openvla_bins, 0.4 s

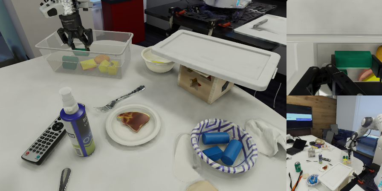R -268 -194 792, 5 70 71, 98 9 -16, 60. Camera 405, 0 -76 -65

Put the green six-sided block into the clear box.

128 133 132 128 129 129 57
